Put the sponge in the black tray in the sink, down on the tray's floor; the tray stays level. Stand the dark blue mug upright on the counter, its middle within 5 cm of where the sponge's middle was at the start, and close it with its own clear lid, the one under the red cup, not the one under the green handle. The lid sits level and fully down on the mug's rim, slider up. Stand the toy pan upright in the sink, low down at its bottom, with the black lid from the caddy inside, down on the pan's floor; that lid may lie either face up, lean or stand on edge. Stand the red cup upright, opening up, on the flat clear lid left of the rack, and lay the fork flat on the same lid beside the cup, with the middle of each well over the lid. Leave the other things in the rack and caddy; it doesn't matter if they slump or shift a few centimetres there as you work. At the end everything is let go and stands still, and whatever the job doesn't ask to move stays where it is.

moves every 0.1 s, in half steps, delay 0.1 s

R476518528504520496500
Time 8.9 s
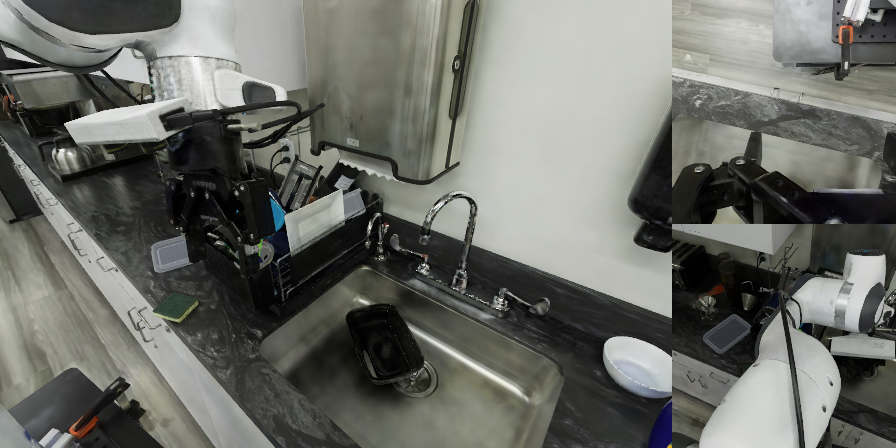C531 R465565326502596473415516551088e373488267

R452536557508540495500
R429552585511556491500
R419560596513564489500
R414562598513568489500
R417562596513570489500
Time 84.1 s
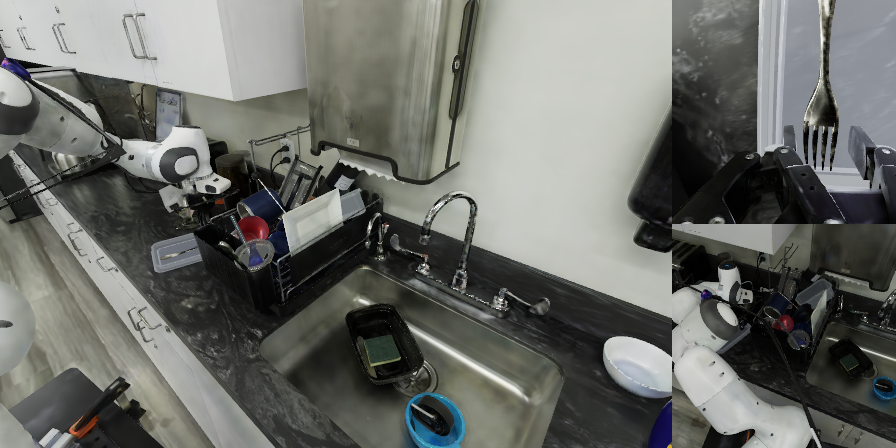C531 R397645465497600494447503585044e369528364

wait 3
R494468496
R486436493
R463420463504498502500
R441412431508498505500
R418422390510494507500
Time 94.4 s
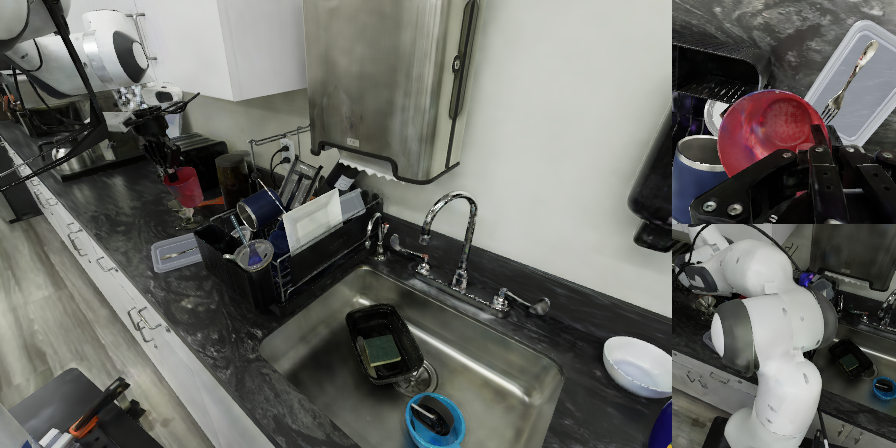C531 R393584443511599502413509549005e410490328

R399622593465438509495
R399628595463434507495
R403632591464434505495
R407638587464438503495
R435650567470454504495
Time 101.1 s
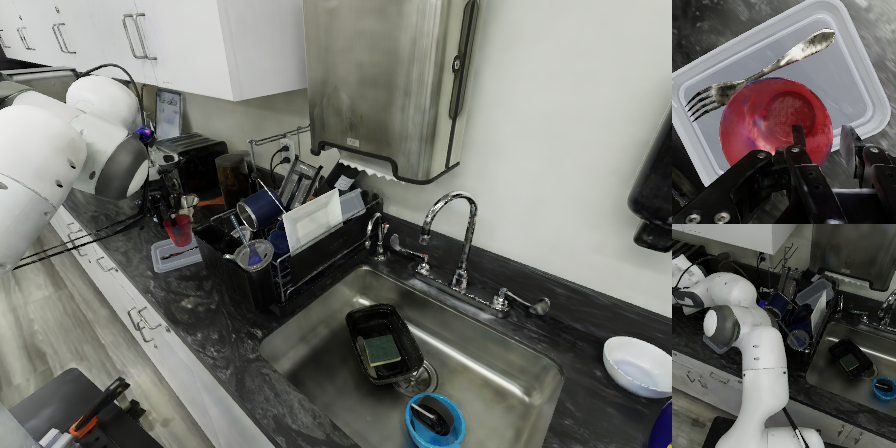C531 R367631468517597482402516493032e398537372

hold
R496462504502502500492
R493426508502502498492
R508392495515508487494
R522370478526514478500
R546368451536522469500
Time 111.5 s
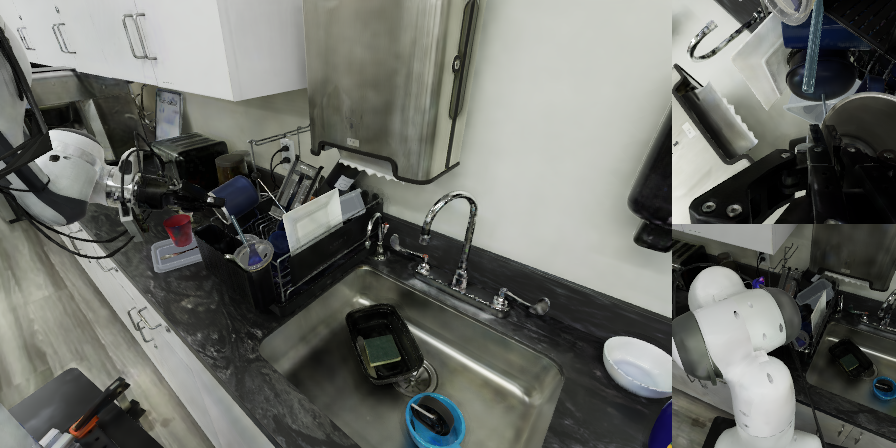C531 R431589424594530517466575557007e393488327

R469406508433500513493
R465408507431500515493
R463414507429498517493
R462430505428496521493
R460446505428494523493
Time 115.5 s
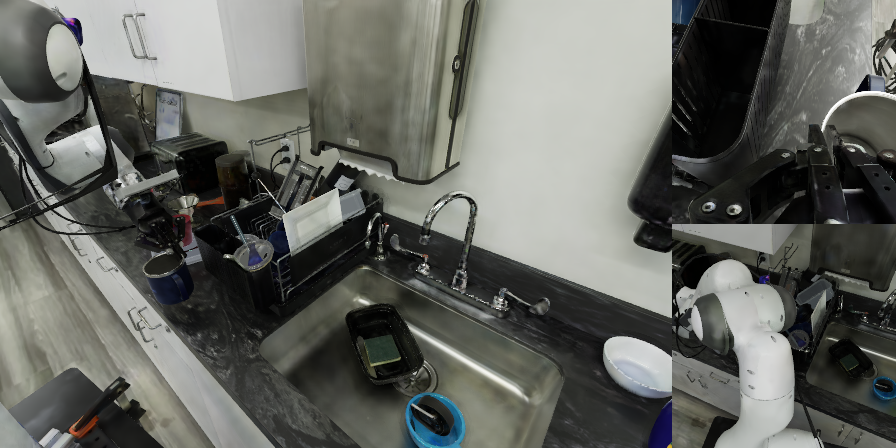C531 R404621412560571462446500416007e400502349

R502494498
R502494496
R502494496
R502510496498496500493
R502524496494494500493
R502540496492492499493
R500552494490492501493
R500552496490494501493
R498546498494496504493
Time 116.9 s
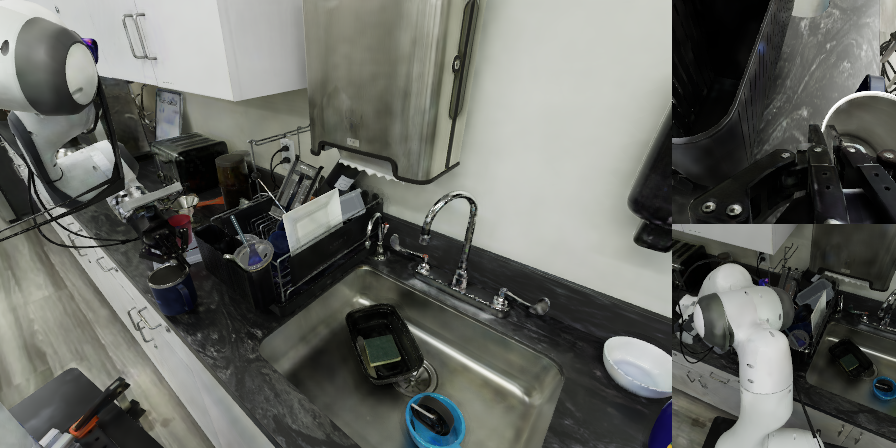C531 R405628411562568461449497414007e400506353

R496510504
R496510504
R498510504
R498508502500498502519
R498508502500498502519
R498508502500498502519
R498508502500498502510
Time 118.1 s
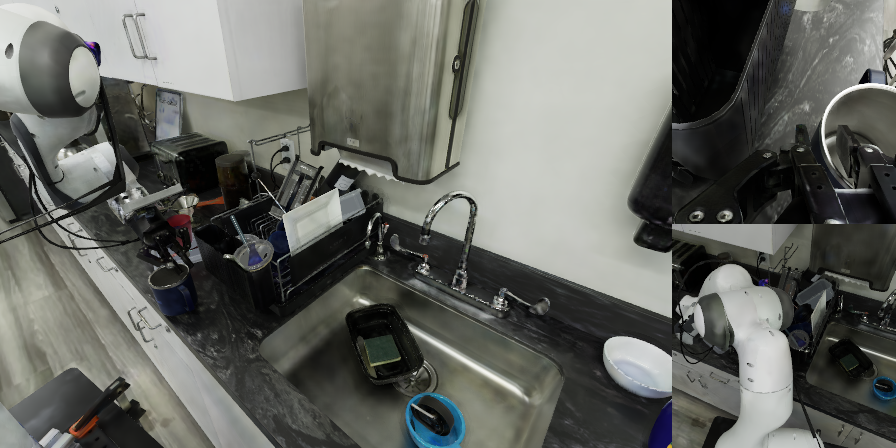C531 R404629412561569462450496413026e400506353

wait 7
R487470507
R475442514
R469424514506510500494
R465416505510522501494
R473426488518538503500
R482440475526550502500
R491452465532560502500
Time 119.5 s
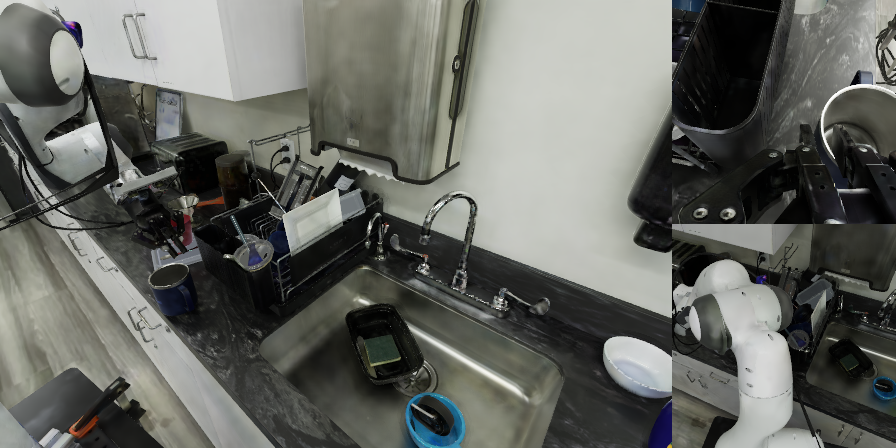C531 R401619416558573463444502417020e399502349

R497462460536564503500
R499468456538564505500
R499470454540564503500
R500468452540566503500
R500466450540566503500
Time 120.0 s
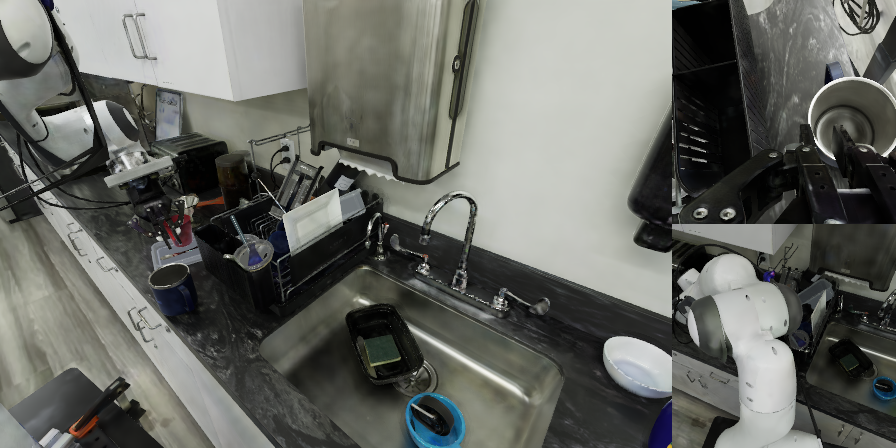C531 R401612413540584463416517448020e399494338

R500464450540566503500
R502464450540566501500
R509464459538566501500
R517466467538566501500
R533466486538566503500
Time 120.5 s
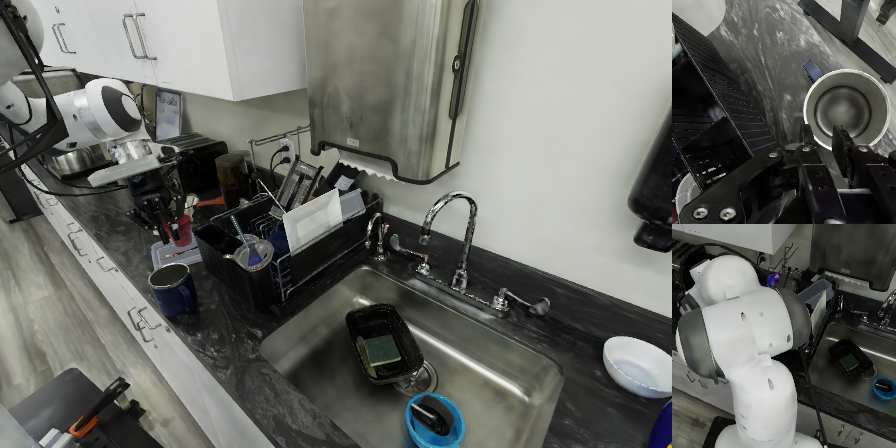C531 R402606410527592471404522483020e397487325

R546468503540566503500
R562468523540566505500
R573468538538566505500
R581470548538566507500
R582472556536566507500
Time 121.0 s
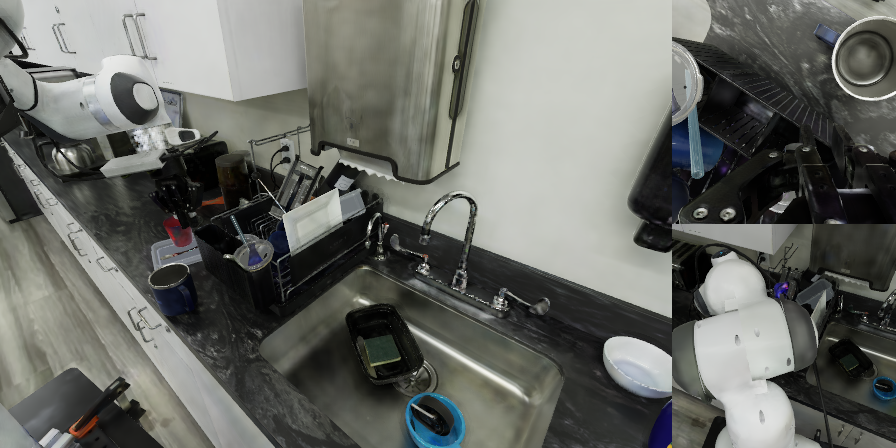C531 R416599417517598490406519528020e395483315

R580474560535566509500
R577476566535564509500
R569506563529556508500
R562540561523546510500
R546584552511532509500
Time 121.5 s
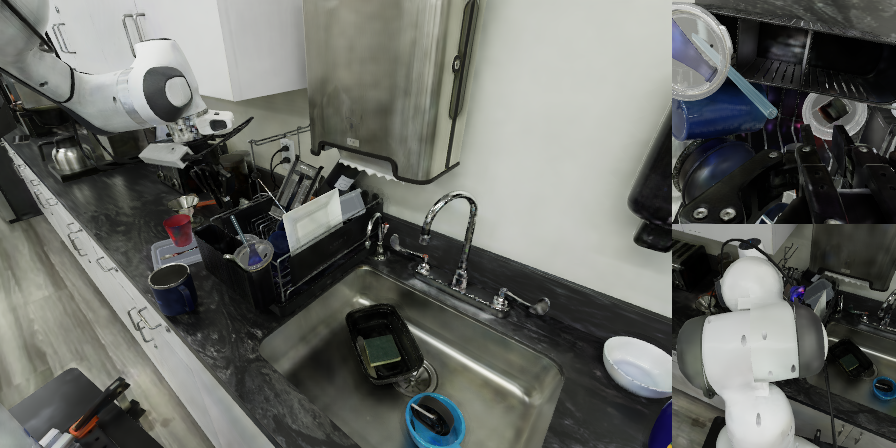C531 R432594427516598507419509558020e398483315

R537616545503522508500
R525612536500514506500
R518596531498510506500
R508562523498508504500
R505532518498508504500
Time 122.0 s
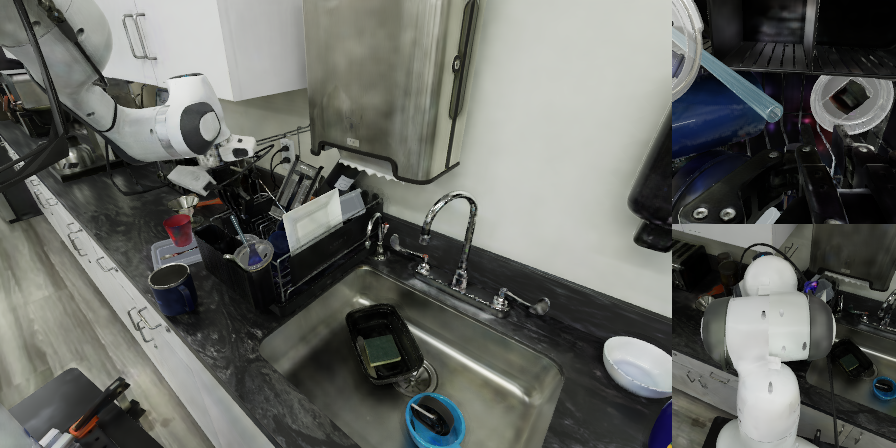C531 R439611433513599510424504565020e406487324

R501514512498508502500
R499508508498508502500
R498510504498508502500
R496512502498508502500
R496512502496506502500
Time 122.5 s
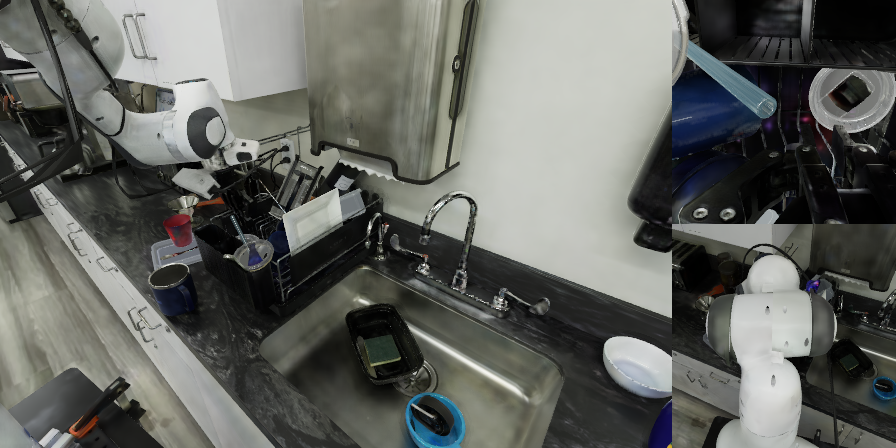C531 R440611434513599511425503566020e408489326

R496510502
R496506502
R496502500
hold
hold
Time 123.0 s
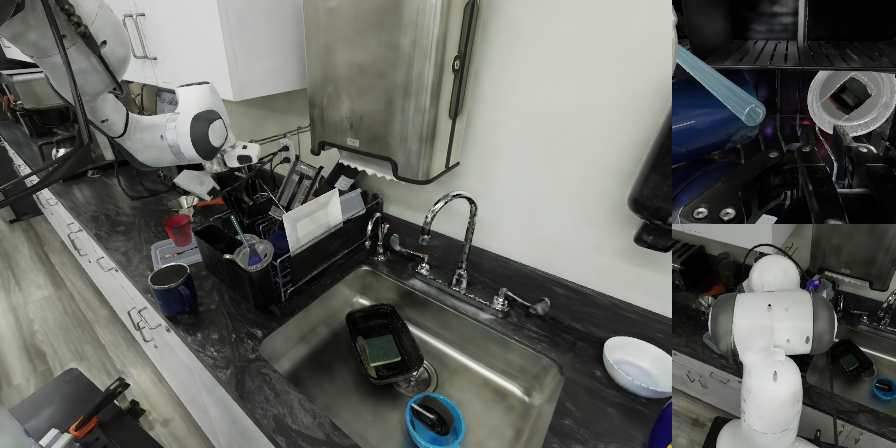C531 R439613435513599509426503568020e409489328

hold
hold
hold
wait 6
R500528498496500504500
R500558498489500509500
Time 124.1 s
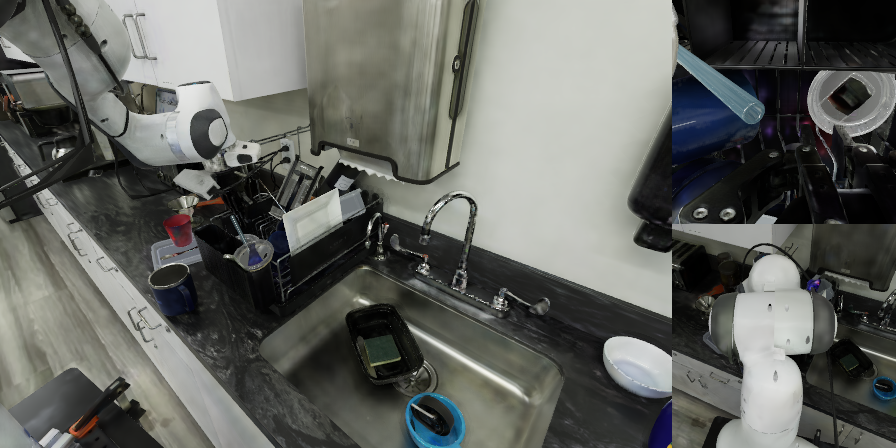C531 R439613434513599508426504568020e409490328

R502578500489500509500
R504588506491498509500
R505584512495498508500
R507576517
R509556519
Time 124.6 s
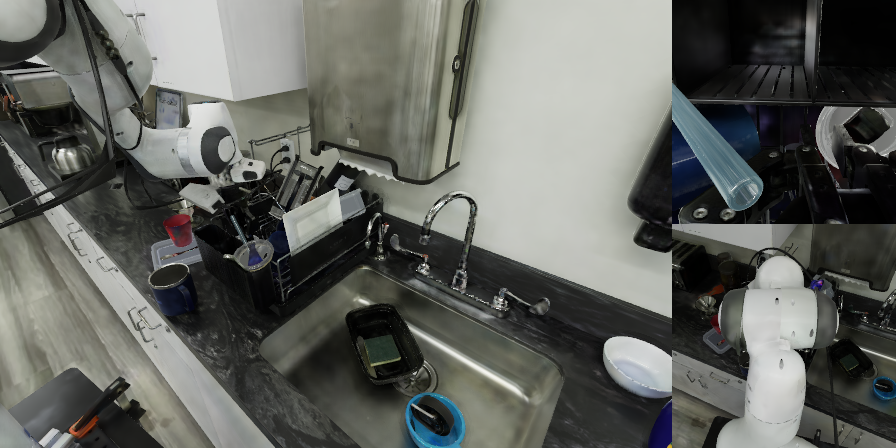C531 R438624432508600502426505567020e413493333

R507540519
R507522519
R507512517
R505510514
R505510514
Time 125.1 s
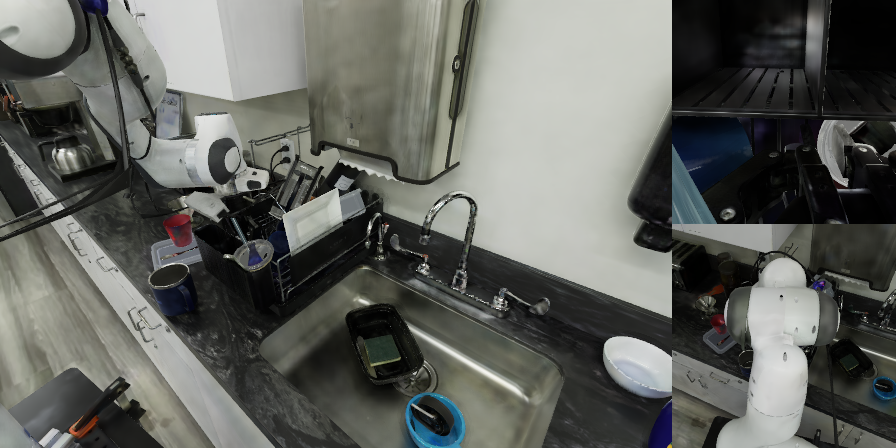C531 R439629432507600501426504567020e415496336

R505510512
R503510512
R501508510
R500506506
R500502504500500500480
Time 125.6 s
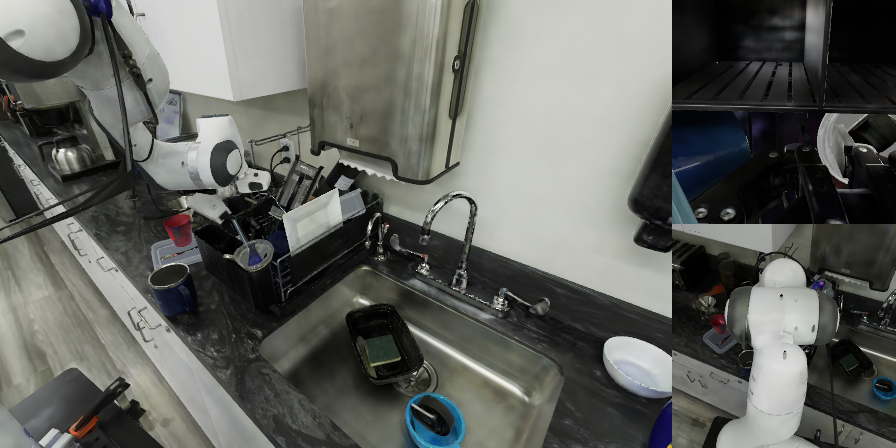C531 R439630434507600503426503567020e416496337

R500500502500500500480
R500498500500500500483
R500498498500500500491
R500498498500500500491
R500498498500500500492
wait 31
R508478497
R516458495
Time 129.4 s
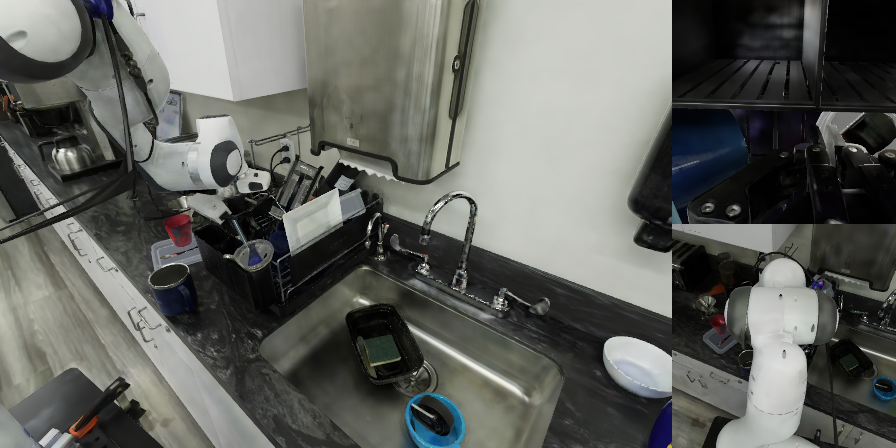C531 R440630434508600503426503567008e415496337

R518418497502500498492
R516386499504500496492
R508360503506498494491
R508344507511498493492
R479364482505498492492
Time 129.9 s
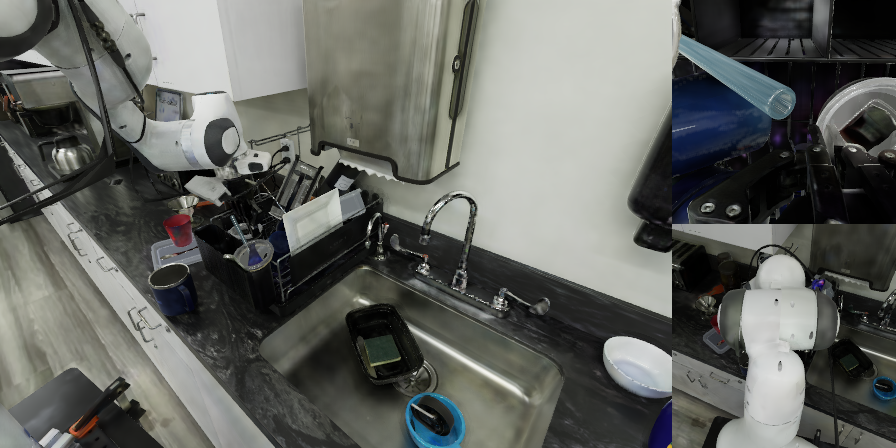C531 R443615435511599506427504568008e411492330

R447396456499498492492
R405438425490498493492
R377468404486500493492
R360480393483502493492
R356482389483504493492
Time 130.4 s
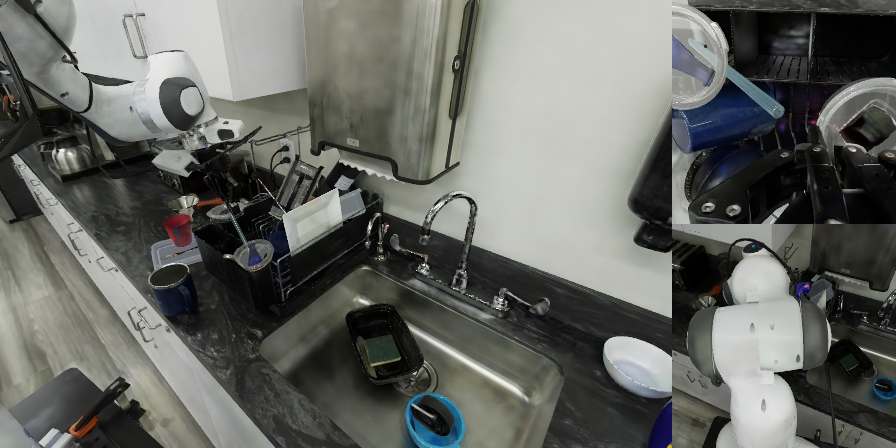C531 R433599426518598503426511566008e399484317

R358478389485504491492
R362474389485504491492
R390492393487504491492
R413512399487504491492
R462544415488504493492
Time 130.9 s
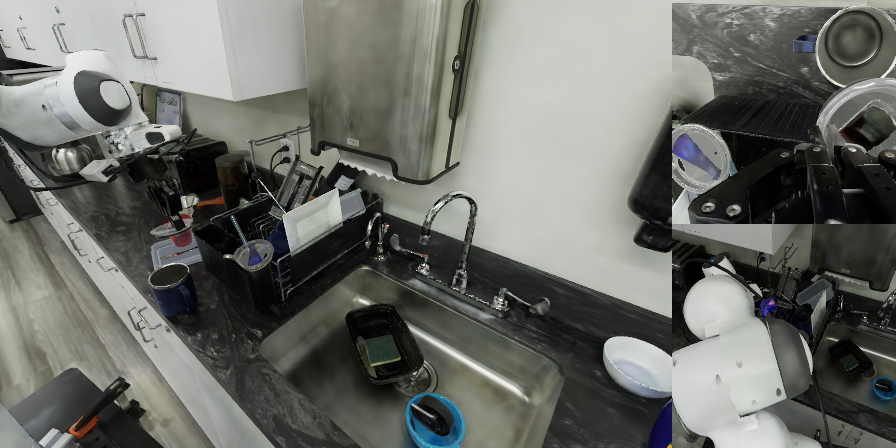C531 R409597406525597492427524564008e387481304

R497566430490504495492
R514566453492504497492
R518556475
R512534499
R505518514
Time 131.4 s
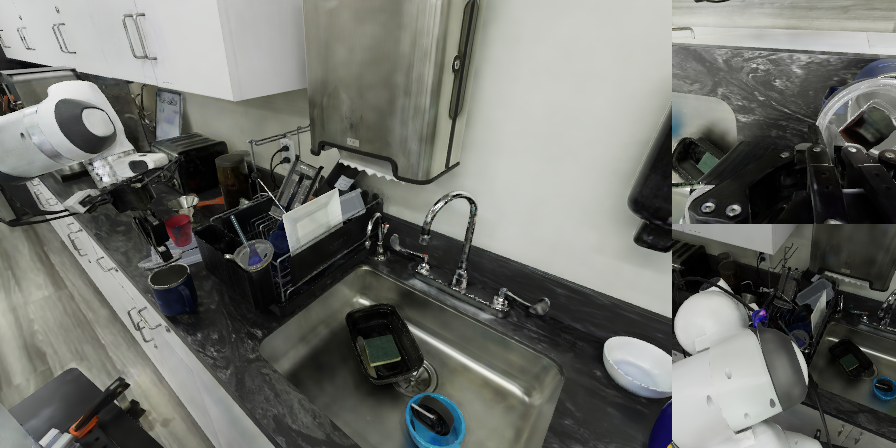C531 R408607391528595484430531564008e384481300

R500506522
R498502526
R498502526
R498502522
R499502518
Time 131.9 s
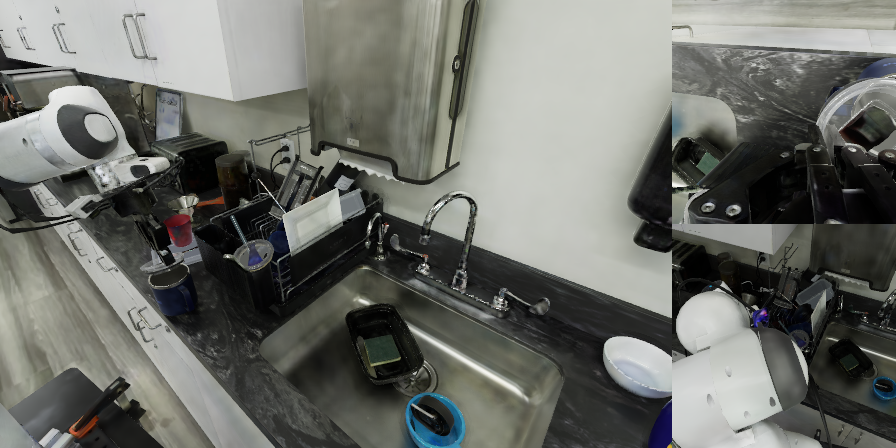C531 R408608391528595485430531564008e385481300

R499500514
R499500510
R500500504
hold
hold
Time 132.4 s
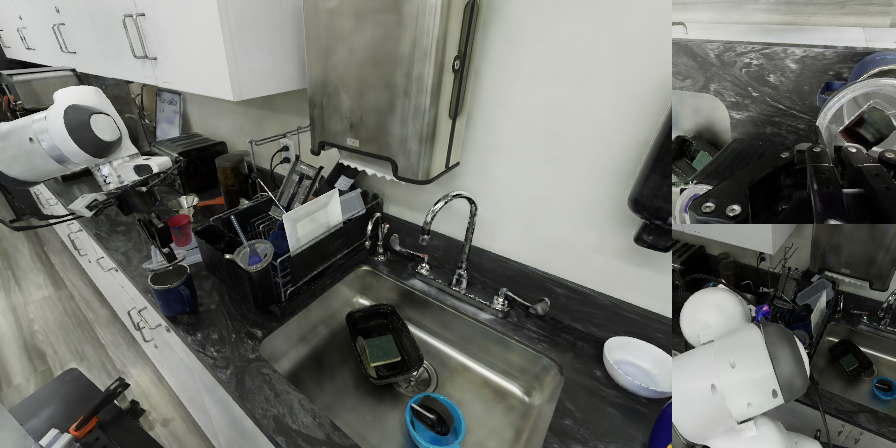C531 R408609394527595486429530564008e386481302

R500498496
R500498496
R500498496
R500498496
R500498496
R500498496
R500498496
R500498496
R500498496
R500498496
R500498496
R500498496
R500498496
R489516509508498501492
R480534523516498503492
R478542524516496503492
R477548518514496503492
R481546515508498503492
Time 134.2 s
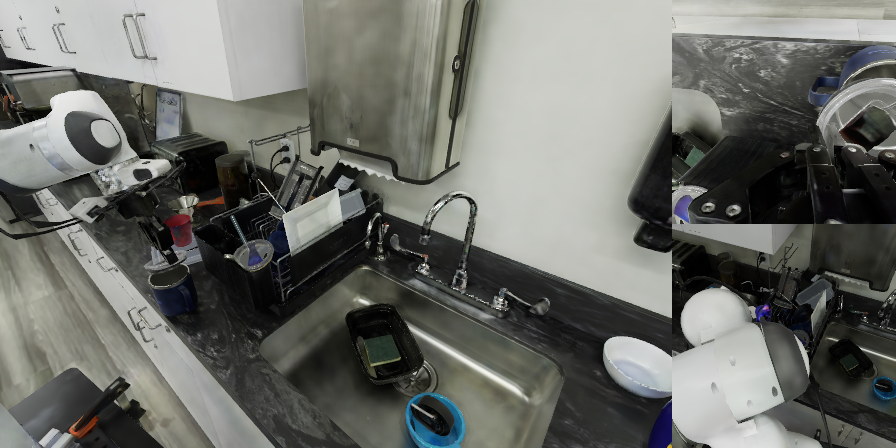C531 R407612396528596491429527565008e386481303

R483544513506498504493
R481540517506500506492
R476536522507500511492
R481536519515500517492
R485536515518500521492
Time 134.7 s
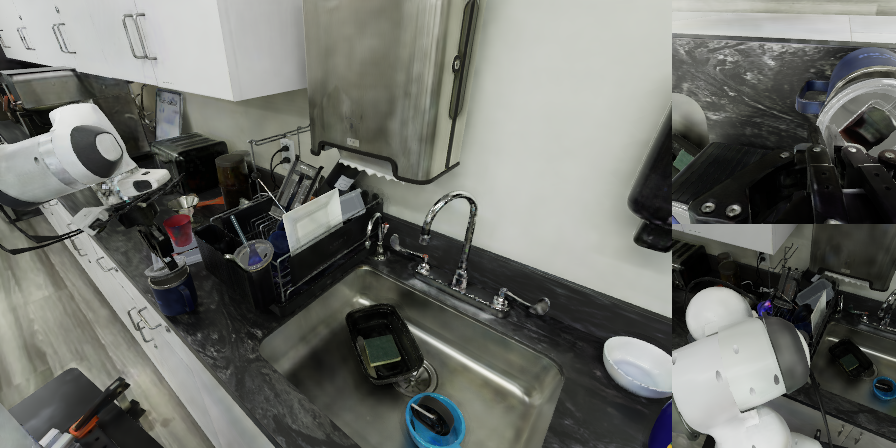C531 R405616397527596494428524565008e387481305

R492538505522500528493
R498536500524498530492
R502524498518498523492
R502518498517498519493
R498518496517498519492
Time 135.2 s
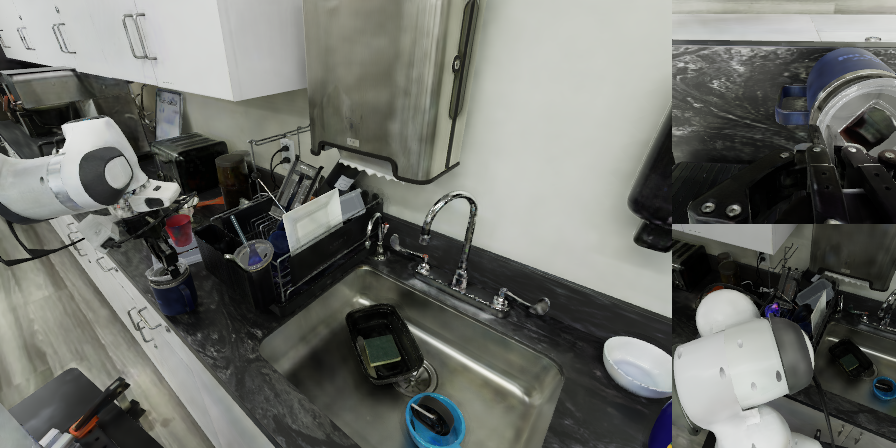C531 R405622398514599505427507568008e389481306

R496514500517498519493
R500514498515498515493
R502514498511496509493
R502514498510496507493
R500510500508498505493
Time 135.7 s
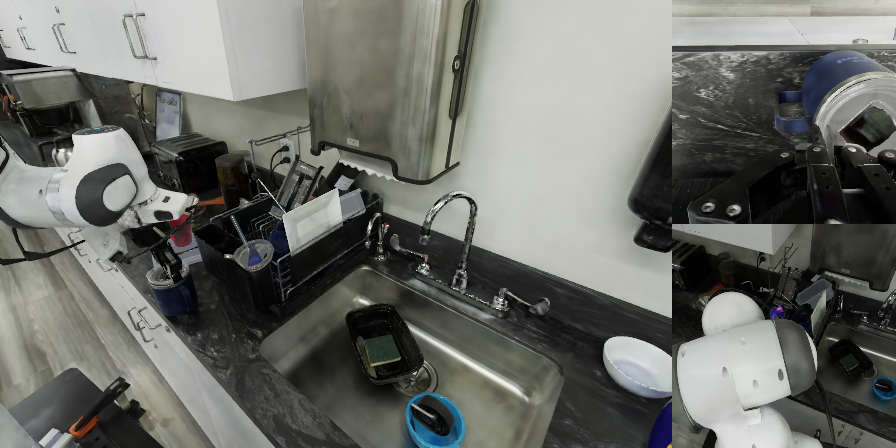C531 R405625397506599512427496568008e390481306

R498508500506498504493
R498508500
R498508500
R498506502
R500506502
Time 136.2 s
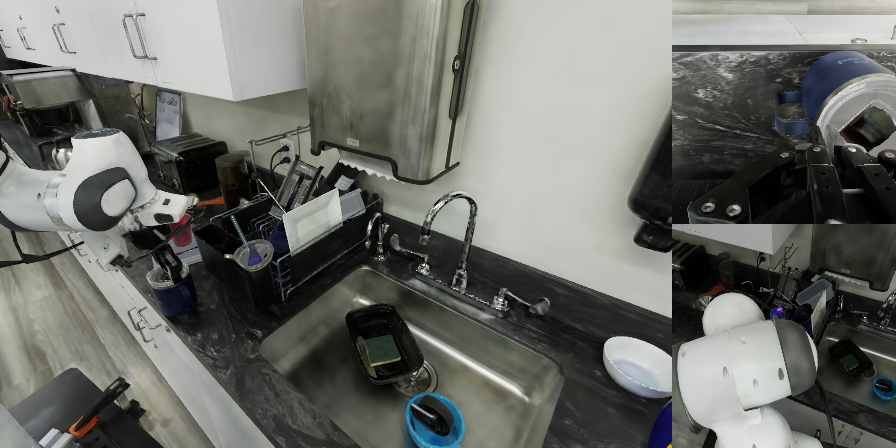C531 R405625397505599513426494567008e390481306

R500506502
R500506502
R498504502
R498504502
hold
